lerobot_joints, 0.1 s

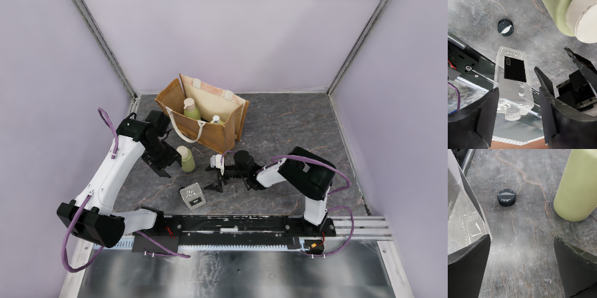R joints 52 111 40 54 -39 -11, 190 108 67, -5 98 -20, 100 4 -2, 77. L joints -16 74 76 -87 -1 -64, 180 224 198, 8 -2 -100, 74 -67 7, 50. Camera -114 19 864, 49 2 -87, 0 -100 -2
{"right_j1.pos": 51.9, "right_j2.pos": 110.8, "right_j3.pos": 40.4, "right_j4.pos": 54.1, "right_j5.pos": -39.2, "right_j6.pos": -10.6, "right_grip.pos": 89, "left_j1.pos": -16.0, "left_j2.pos": 73.7, "left_j3.pos": 75.5, "left_j4.pos": -87.1, "left_j5.pos": -1.3, "left_j6.pos": -64.2, "left_grip.pos": 58}

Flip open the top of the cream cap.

{"right_j1.pos": 55.0, "right_j2.pos": 109.9, "right_j3.pos": 43.2, "right_j4.pos": 54.8, "right_j5.pos": -23.3, "right_j6.pos": -5.1, "right_grip.pos": 97, "left_j1.pos": -16.0, "left_j2.pos": 74.5, "left_j3.pos": 77.7, "left_j4.pos": -90.4, "left_j5.pos": -0.5, "left_j6.pos": -61.2, "left_grip.pos": 58}
